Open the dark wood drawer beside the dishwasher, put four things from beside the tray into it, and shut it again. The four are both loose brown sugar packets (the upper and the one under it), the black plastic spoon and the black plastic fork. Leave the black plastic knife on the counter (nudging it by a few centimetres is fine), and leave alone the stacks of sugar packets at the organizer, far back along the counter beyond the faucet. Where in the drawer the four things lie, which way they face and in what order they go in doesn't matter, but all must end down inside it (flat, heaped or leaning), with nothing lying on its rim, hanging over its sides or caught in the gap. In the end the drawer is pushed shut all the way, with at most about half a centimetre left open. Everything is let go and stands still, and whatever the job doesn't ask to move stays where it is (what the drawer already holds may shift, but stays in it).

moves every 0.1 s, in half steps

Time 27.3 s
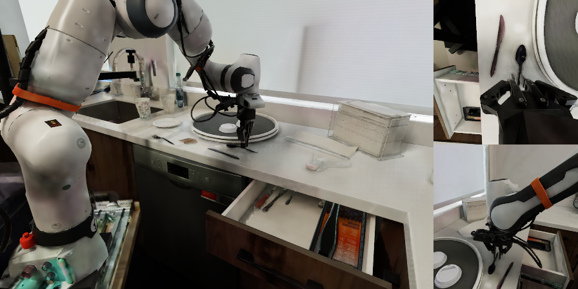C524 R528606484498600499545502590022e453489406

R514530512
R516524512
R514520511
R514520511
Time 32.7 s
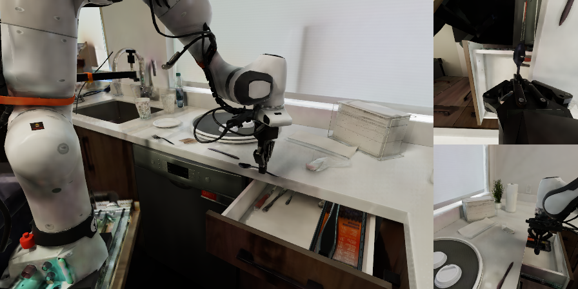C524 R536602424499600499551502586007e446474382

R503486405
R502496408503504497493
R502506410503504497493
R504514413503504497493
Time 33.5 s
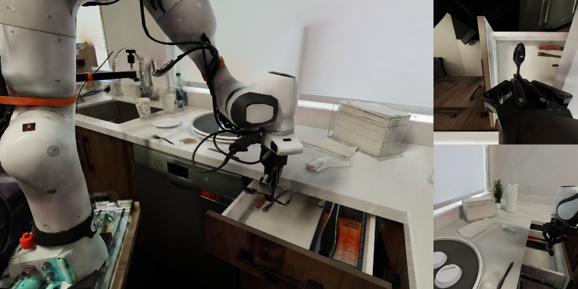C524 R538612400500600500553500585007e448474377

R518586476
R520588482
R519592488
R519592492
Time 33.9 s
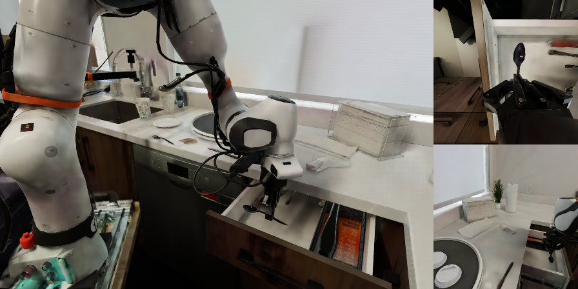C524 R538626396500600500553500585007e456479380

R520586498
R521560502
R525550505
R525540507
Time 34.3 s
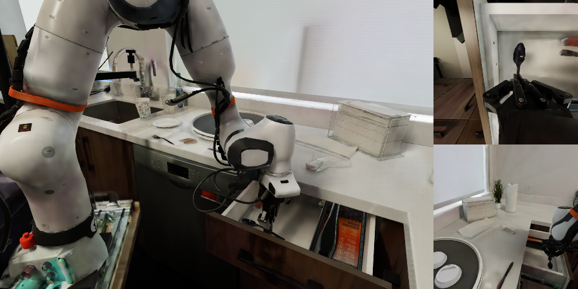C524 R537638396499600499553501585007e463485383

R525534507
R523532506
R523526506
R523522506
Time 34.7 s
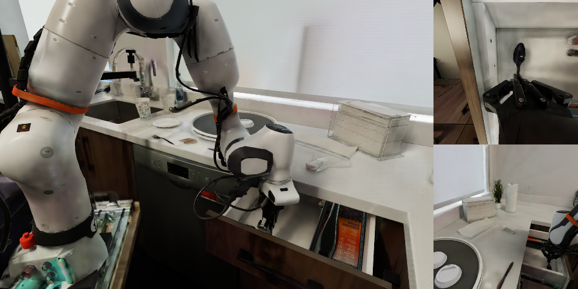C524 R538643396499600499553501585007e467488384

R521518506
R521516506
R521514506
R521512506
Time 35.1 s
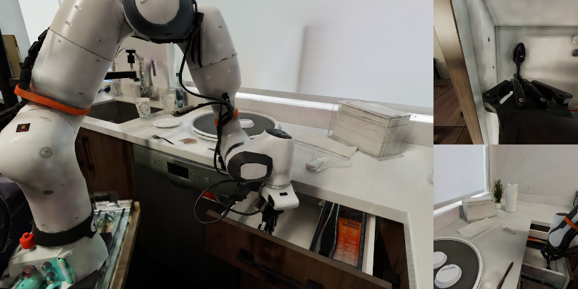C524 R538646396499600499553501585007e469490384

R521508506
R520504504
R518500503502500499516
R517500501502500499516
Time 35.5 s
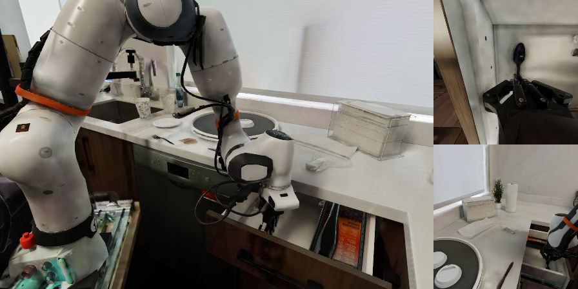C524 R538647396500600500553500585012e470491385

R515498502500500500515
R515498502500500500506
R513498500
R509498502
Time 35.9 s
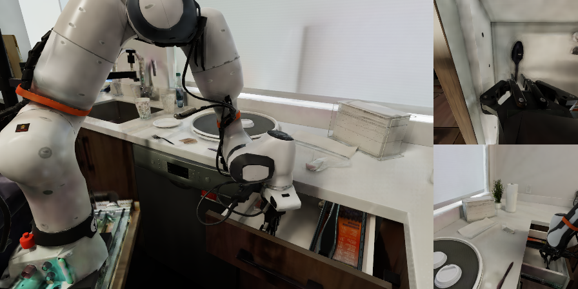C524 R540647396500600500553500585023e470491385

R504498501
hold
hold
R498498499
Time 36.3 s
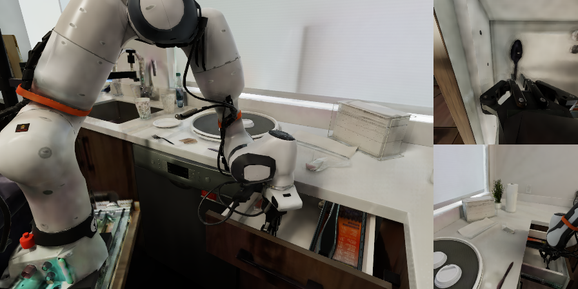C524 R541647397500600500553500585023e470492385

R498498499
hold
hold
hold
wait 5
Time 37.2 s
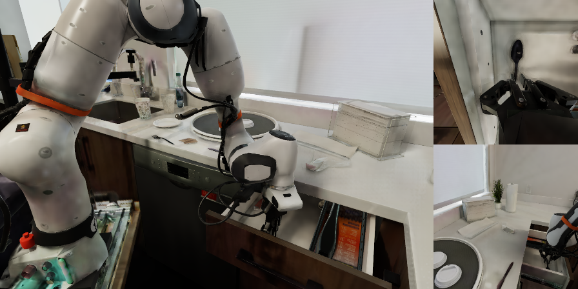C524 R541647396500600500553500585023e470492385

hold
hold
hold
R498468501
R498438501
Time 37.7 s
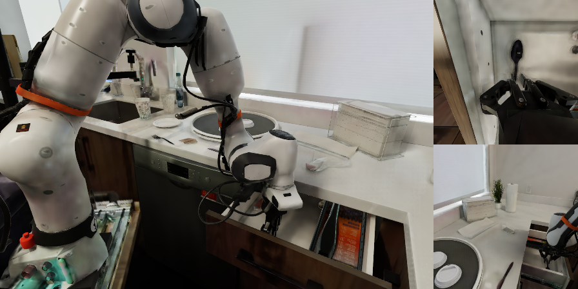C524 R541646396500600500553501585023e469491385

R497412503
R491394505
R476376511506504505500
R460364518507506510500
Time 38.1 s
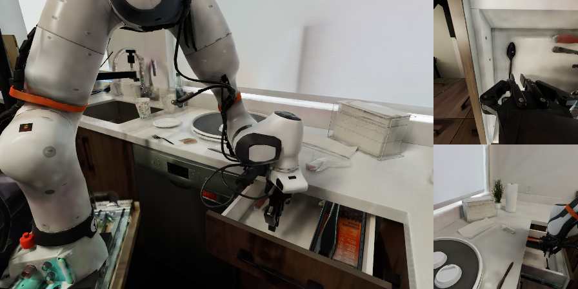C524 R542632399498600502553500585023e462484383

R445358527511508516500
R437356535514510519500
R427370549514512519500
R419386564513512517500
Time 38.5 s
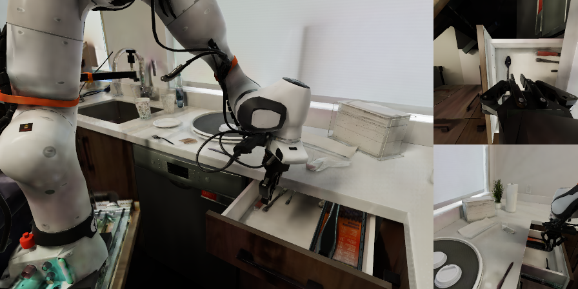C524 R534611405488599509555499584023e450475377

R417420573510512514500
R418448574508512512500
R422468569505512511500
R426484566505510509500
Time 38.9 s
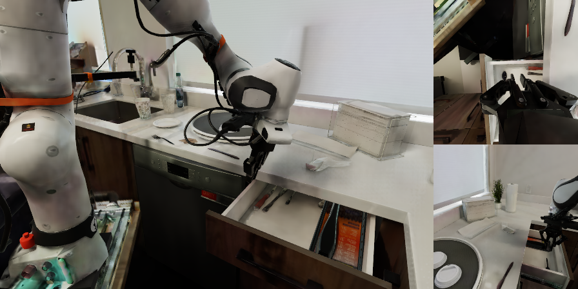C524 R524602417481597515556498583023e442471376

R428492565502510506500
R429496565502510506500
R430498567501510504500
R433498568501510504500
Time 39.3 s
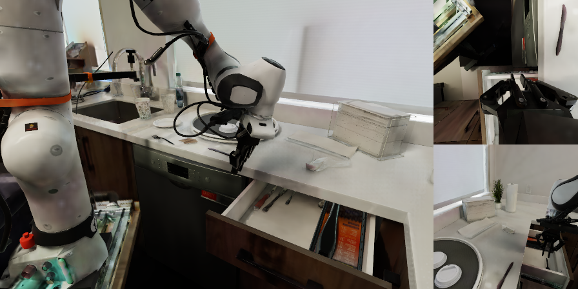C524 R513601428477596517557499582023e439470376

R434498565501510504500
R436498565501512502500
R436498565501512502500
R438498566502512501500
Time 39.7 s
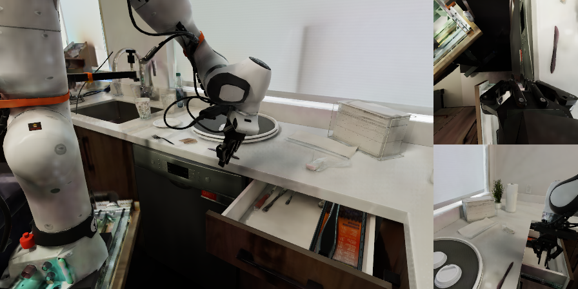C524 R503601440473594519558500581023e436469378

R440500566502512499500
R442500565502512499500
R444502565502512499500
R445502566502512499500
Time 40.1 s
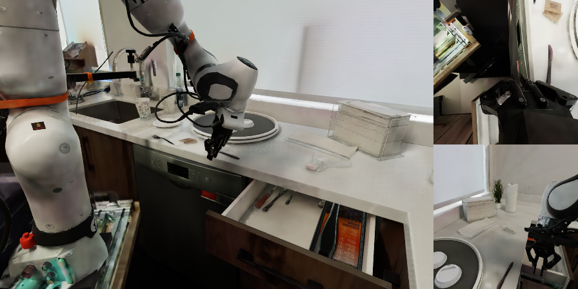C524 R493600451470593522559500581023e434469379

R445502566502512499500
R447504566499512498500
R447504566499512498500
R447506568502512499500
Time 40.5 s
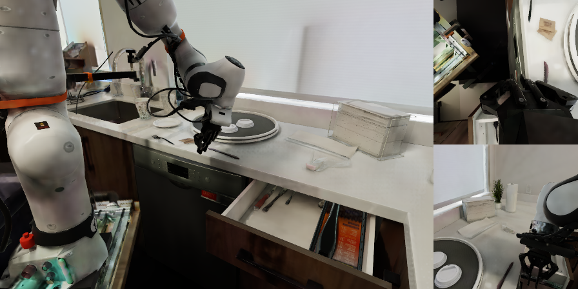C524 R483599462468592524559500580023e433469381

R447506568502512499500
R450510569502512499500
R450512571500512500500
R453514572500512500500
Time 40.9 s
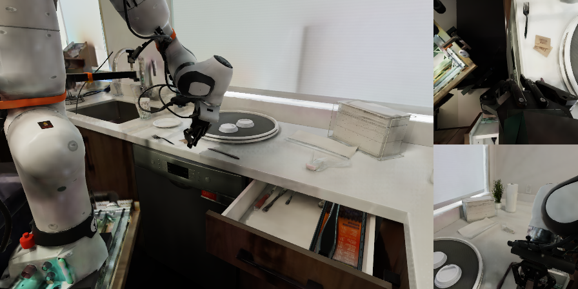C524 R473599472466590526560499580023e431469383

R453514574501512502500
R455512580501512502500
R457512581502512501500
R457512586502514501500
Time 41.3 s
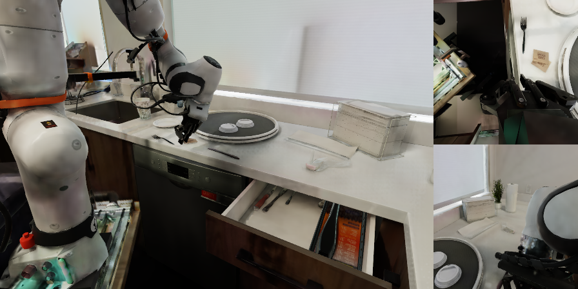C524 R463599483464589528561500579023e431470387

R457512586503514503500
R460512583501512504500
R475512564501512502500
R484512557500512500500
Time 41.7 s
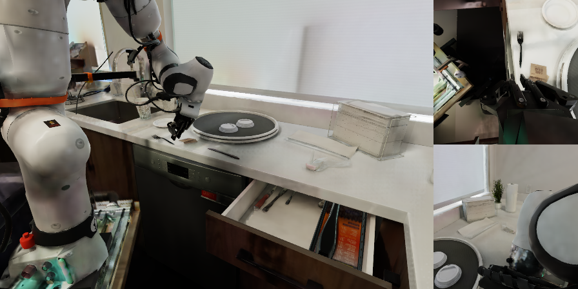C524 R455598492462587530562500579023e431471390

R488512551500512500500
R489512547500512500500
R490510545500512500500
R493510540500512500500
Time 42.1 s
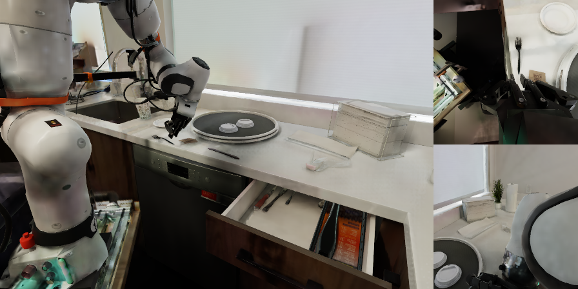C524 R452599497461587531562500578023e432472392

R496510535500512500500
R499510532500512500500
R501512531499510498500
R501512531499510498500
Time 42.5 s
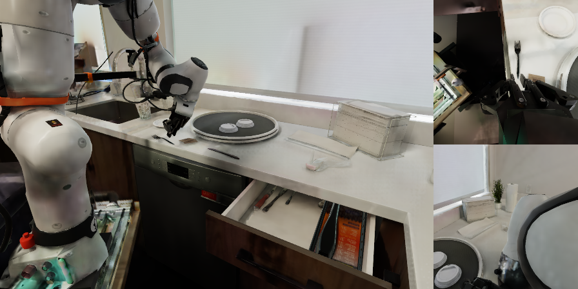C524 R449598500460586531562500578023e432473394

R501510531499510498500
R504510526499512498500
R506510521499512498500
R509510516499512498500
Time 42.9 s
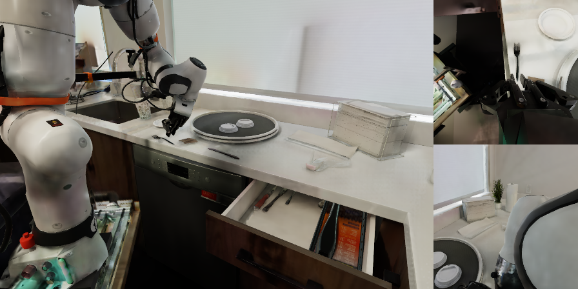C524 R448598502460586532563500578023e432473395

R510510514499510498500
R510510514499510498500
R510510514499510498500
R510510512499508498500
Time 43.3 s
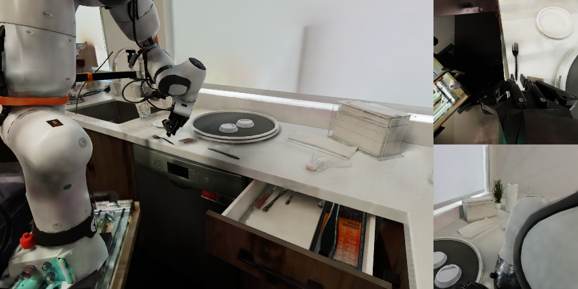C524 R449599503462586533565500576023e433473395

R507506508
R505504503
R506500500
R505498496
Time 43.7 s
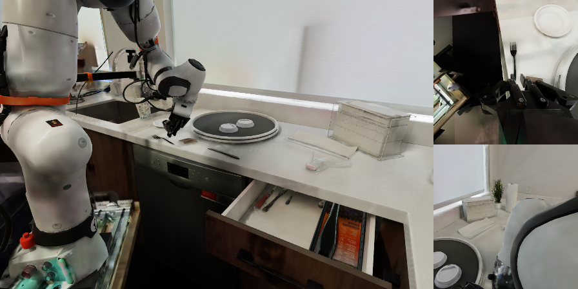C524 R449600504463587533566500575023e433474396

R503498497
hold
hold
hold
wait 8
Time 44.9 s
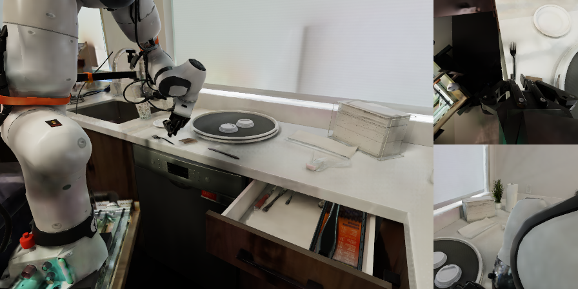C524 R450600504463587533566500575023e434474396

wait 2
R497512503
R494524508
R489534512
R486540517
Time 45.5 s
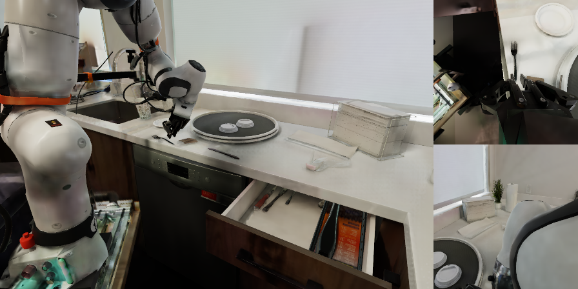C524 R449602504462587532566501575023e434474397

R487540520
R490536522
R492530523
R494524523
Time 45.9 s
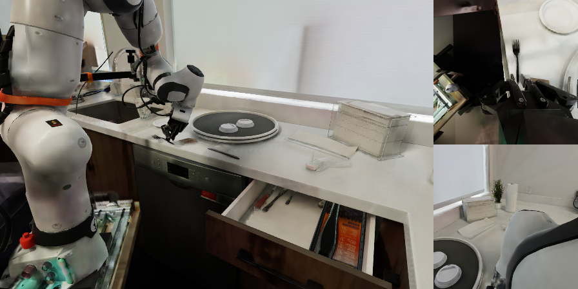C524 R447606504462587532566501575023e435476399

R498518521
R499514519
R499510519
R499508517
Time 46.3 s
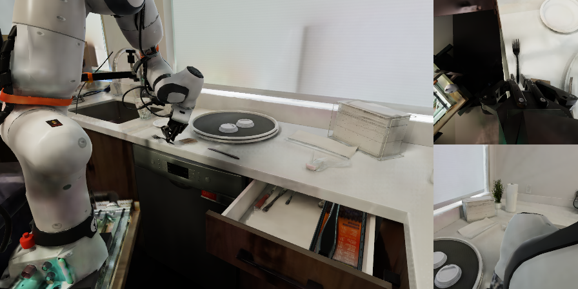C524 R447607505462587532566501575023e436477400

R499508517
R499508517
R498512515
R496514514
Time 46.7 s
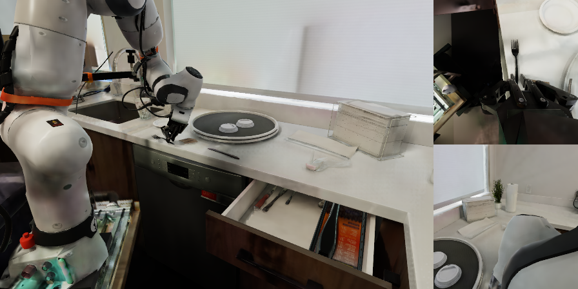C524 R447608506463587532566500575023e436477401

R497514509
R496510507
R498506507
R499502504
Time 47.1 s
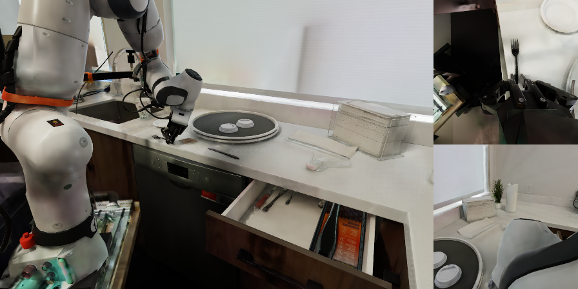C524 R446609507463587532566500575023e437478402

R499500504502502501477
R499500502502502501477
R499500502501502502481
R498500501501500502491
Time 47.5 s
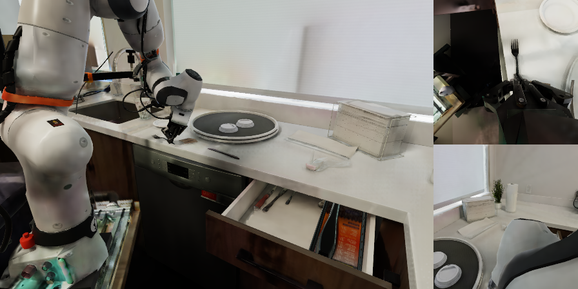C524 R446609507463587533566500575008e437478402

R498500501501500502492
R498500501501500502492
R500500500500500500492
hold
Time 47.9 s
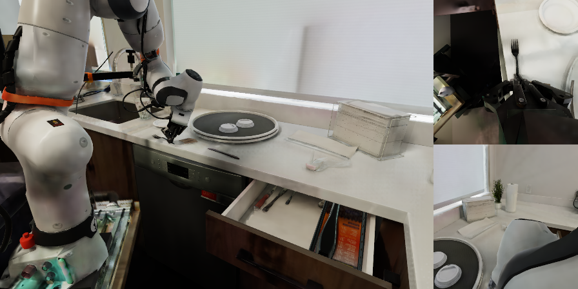C524 R446609507463587533566500575008e437478402

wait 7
R502472499
R502442499
R515422487
R525408472
R547426448
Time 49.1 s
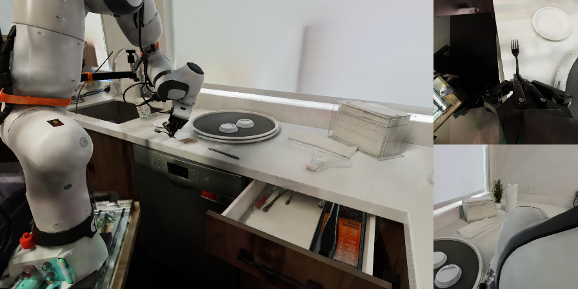C524 R449601509463586535566497575008e435476399

R563450431494498502492
R572474420492498502492
R576490413494496500492
R576496413494494500492
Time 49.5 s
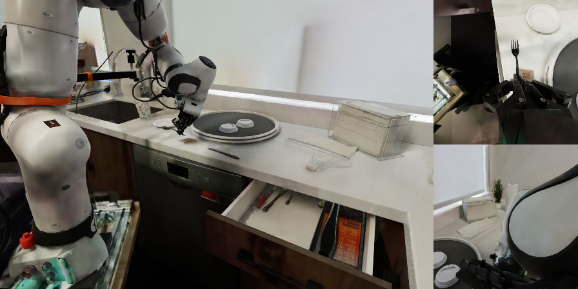C524 R460597502463586535566498575008e436474394

R571494414494492500492
R569492415496492499492
R569488417496492501492
R570488419496494501492
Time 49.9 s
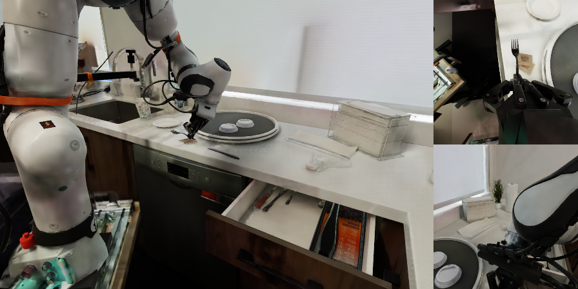C524 R472598492462586534565499576008e438474392

R570486421496494501492
R572486425496492501492
R570486427496492501492
R573486428496492501492
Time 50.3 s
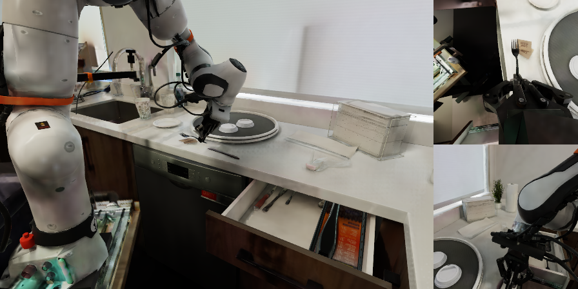C524 R484598483462586533564499577008e441474390

R573488428496492501492
R573492430496492501493
R576496432496492501492
R576498434497492503492
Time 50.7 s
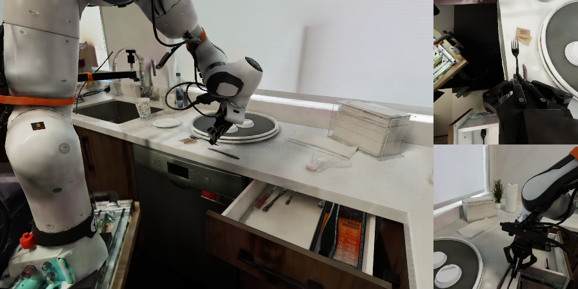C524 R496597474462587533563498578008e444474388

R576500434497494503492
R578500433497494503492
R578500433497492503492
R576498434495492504492
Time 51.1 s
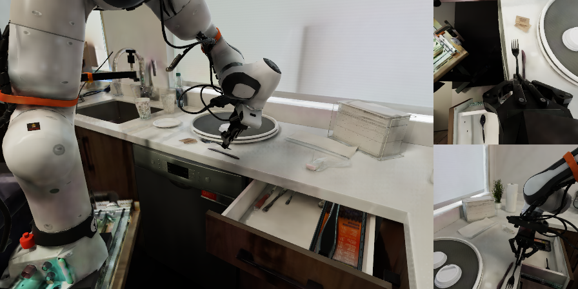C524 R506597466462587533562497579008e448476387

R576498434495492504492
R579498435495492504492
R577500436497492503492
R575500430497492503492
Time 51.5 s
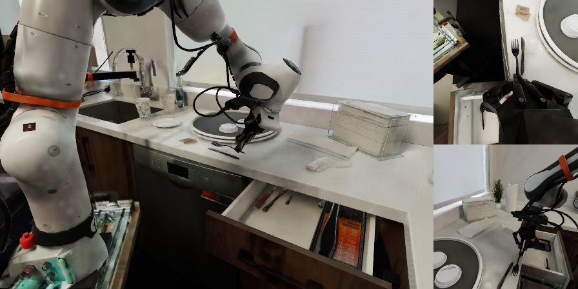C524 R520597457462587532560498580008e454479386

R572502425497492505492
R568500421495492506492
R565500416495492506492
R560502413495492504492
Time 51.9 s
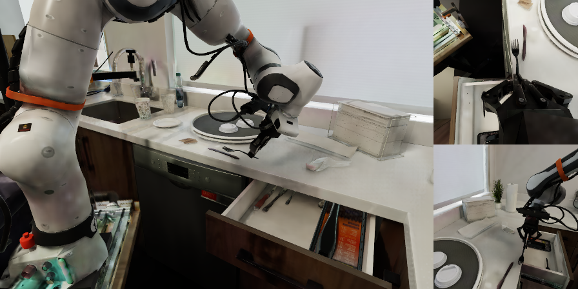C524 R529598448461587531559498581008e459482384

R555502411497494503493
R547502407497494503492
R539500401497494503492
R535500400495494504492
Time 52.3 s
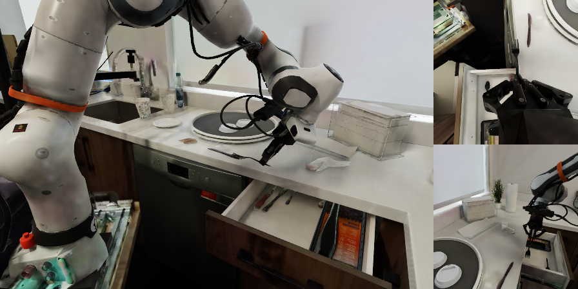C524 R538599434461587530558498582008e463484382

R530500397495492506493
R526502396497492505493
R525504395497492505493
R523514395497494503493
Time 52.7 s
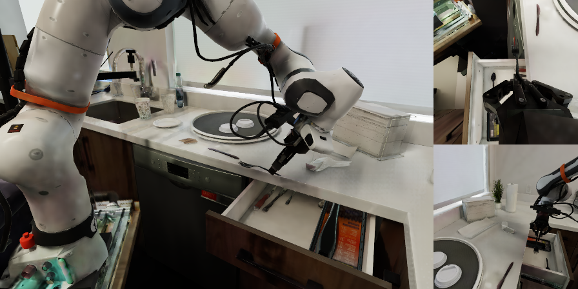C524 R542600422460587530556498583008e465485379

R522522398495494504493
R519528403495494506493
R517546416497494505493
R516562428497494505493
